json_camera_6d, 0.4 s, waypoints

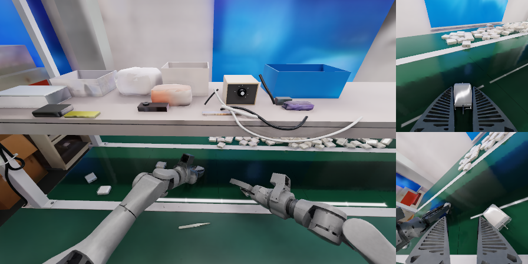R 182 239 717, -48 1 88, 72 57 39, 71. L 4 205 866, 40 9 91, 87 26 -41, 40. Base. Camera 658, -1 -84 -54
{"right": {"position": [0.182, 0.239, 0.717], "rotation": [0.495, -0.823, 0.279, 0.723, 0.568, 0.393], "gripper": 0.071}, "left": {"position": [0.004, 0.205, 0.866], "rotation": [0.270, -0.962, -0.022, 0.874, 0.255, -0.414], "gripper": 0.040}, "base": [0.000, 0.000, 0.000]}

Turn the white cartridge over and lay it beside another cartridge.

{"right": {"position": [0.162, 0.227, 0.713], "rotation": [0.663, -0.637, 0.393, 0.530, 0.770, 0.355], "gripper": 0.072}, "left": {"position": [0.003, 0.194, 0.857], "rotation": [0.275, -0.961, -0.025, 0.874, 0.260, -0.411], "gripper": 0.035}, "base": [0.000, 0.000, 0.000]}
